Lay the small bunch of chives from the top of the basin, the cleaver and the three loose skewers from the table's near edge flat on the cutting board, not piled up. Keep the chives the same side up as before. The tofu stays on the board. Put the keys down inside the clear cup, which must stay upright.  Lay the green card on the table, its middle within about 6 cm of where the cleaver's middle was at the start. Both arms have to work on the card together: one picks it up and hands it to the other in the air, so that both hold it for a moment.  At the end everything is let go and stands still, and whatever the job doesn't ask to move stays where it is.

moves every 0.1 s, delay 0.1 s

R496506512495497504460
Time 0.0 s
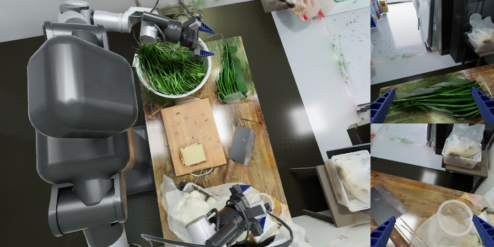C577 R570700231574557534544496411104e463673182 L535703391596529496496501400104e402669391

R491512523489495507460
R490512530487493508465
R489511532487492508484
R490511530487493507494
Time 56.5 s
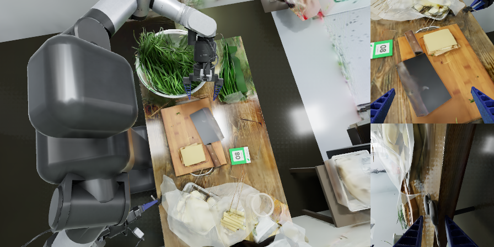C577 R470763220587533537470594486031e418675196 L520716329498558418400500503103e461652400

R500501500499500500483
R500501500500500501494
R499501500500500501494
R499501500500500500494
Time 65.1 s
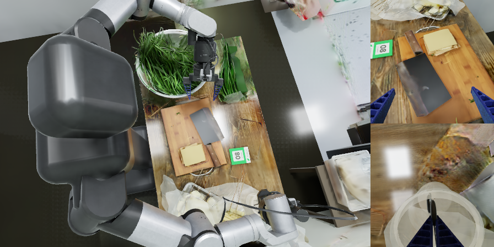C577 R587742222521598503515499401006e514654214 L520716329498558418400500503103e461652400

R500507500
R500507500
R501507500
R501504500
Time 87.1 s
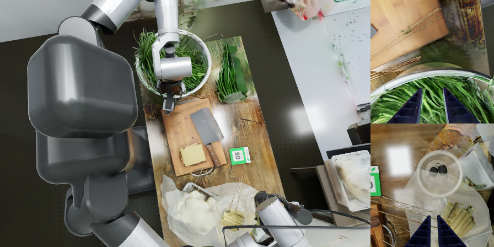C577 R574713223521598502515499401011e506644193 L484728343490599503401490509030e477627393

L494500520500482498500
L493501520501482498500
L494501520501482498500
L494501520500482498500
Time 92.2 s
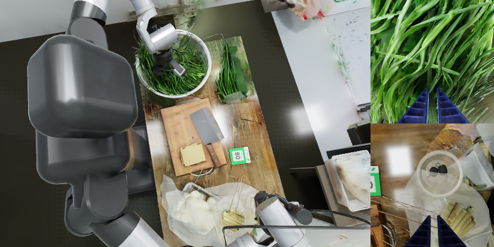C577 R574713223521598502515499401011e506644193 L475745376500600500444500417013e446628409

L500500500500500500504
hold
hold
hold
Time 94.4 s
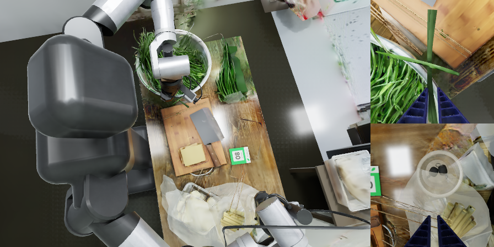C577 R574713223521598502515499401011e506644193 L486729339499600500448500415013e473636396

L512503469500499499500e527502471
L511508470
L510511471
L509516474501499500500
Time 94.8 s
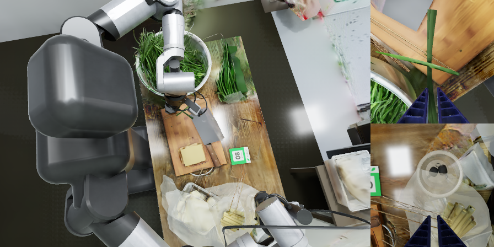C577 R574713223521598502515499401011e506644193 L491731324500600499449499414014e485639383

L509519476
L508522478e512512474
L507525479e509513475
L508526481500499500500
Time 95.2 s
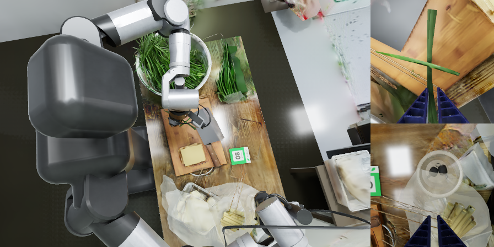C577 R574713223521598502515499401011e506644193 L495739313500600500449500414014e490646373

L506526482
L504516490
L502515493
L503517493501499500500
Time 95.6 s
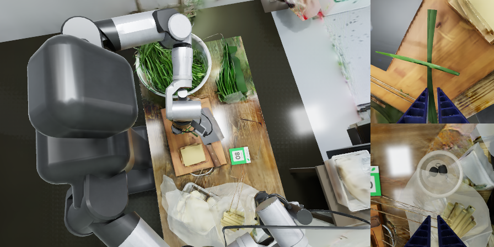C577 R574713223521598502515499401011e506644193 L497748307500600500450500413014e492651365

L501517493
L502512496
L500511499
L500510499e495512500
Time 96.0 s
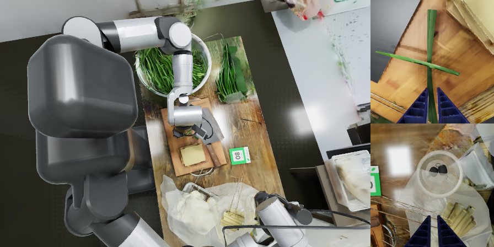C577 R574713223521598502515499401011e506644193 L498753305500600500451500413014e492655361

L500509500e494512501
L499507500
L500507500
L500508499
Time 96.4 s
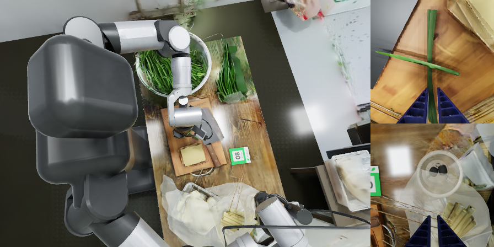C577 R574713223521598502515499401011e506644193 L498757305500600500451500413014e490659361

L500508500
L499504501
hold
hold
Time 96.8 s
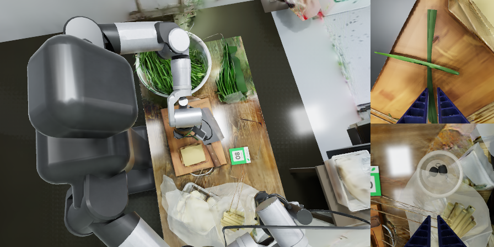C577 R574713223521598502515499401011e506644193 L498759305500600500451500413014e490660360

hold
L496498500500501500500
L492496499500503500500
L491497499500503500500
L492499500500503500500
L493500501
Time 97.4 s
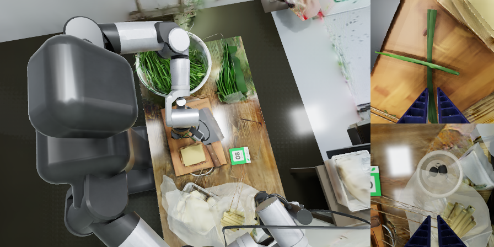C577 R574713223521598502515499401011e506644193 L495758304500600500448500414014e490660361

L493500501500502500500e496507503
L493502501500503500500e495508503
L493503499
L497502499
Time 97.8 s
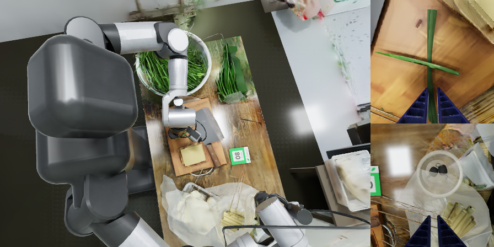C577 R574713223521598502515499401011e506644193 L493759304500600500446500416014e488662362

hold
hold
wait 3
L499500500500500500518
L499500500500500500518
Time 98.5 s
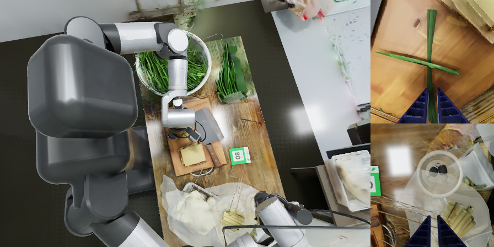C577 R574713223521598502515499401011e506644193 L492759304500600500445500416016e488662361

L500500500500500500512
hold
hold
hold
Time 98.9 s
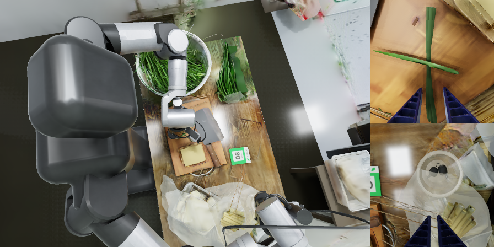C577 R574713223521598502515499401011e506644193 L492759304500600500445500416030e488662362

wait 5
L500486501
L501472501
L508468504
L513471509
L518475514
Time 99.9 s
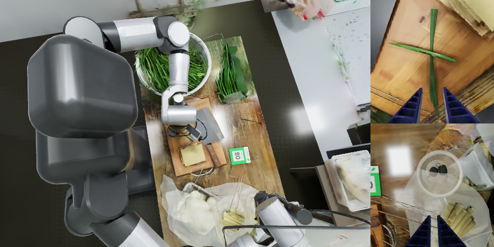C577 R574713223521598502515499401011e506644193 L493749306499600500445499416030e490657365

L520478516
L522479518
L522479518e504471511
L523480517e504469509
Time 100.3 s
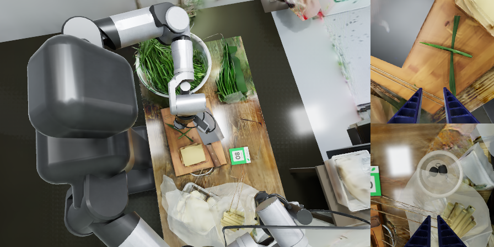C577 R574713223521598502515499401011e506644193 L501740312499600500445499416030e490649370

L524481519
L514489512
L506496503
hold
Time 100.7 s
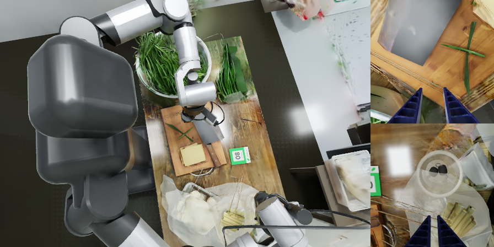C577 R574713223521598502515499401011e506644193 L508734318500600500445500416030e491641374

hold
hold
hold
hold
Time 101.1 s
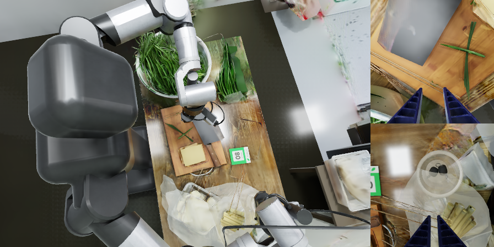C577 R574713223521598502515499401011e506644193 L508734318500600500445500416030e491641374

hold
hold
hold
hold
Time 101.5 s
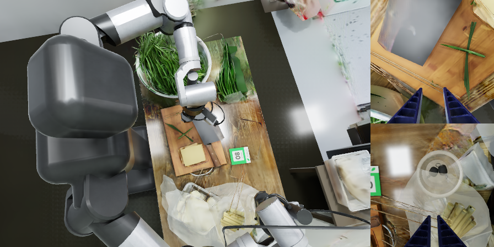C577 R574713223521598502515499401011e506644193 L508734318500600500445500416030e491641374

hold
hold
hold
hold
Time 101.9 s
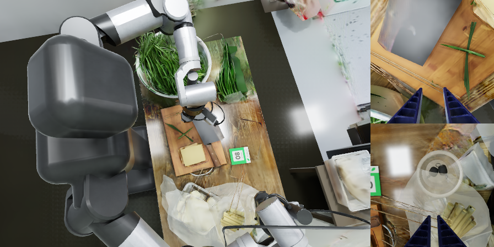C577 R574713223521598502515499401011e506644193 L508734318500600500445500416030e491641374

done
